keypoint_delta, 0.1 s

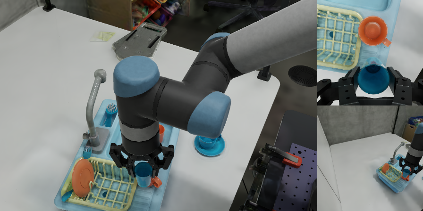R -34 653 413, 1 100 0, 100 -1 -5, 38. Camera 887, 0 73 69, 100 0 0

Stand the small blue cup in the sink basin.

R499496501536500498461501502
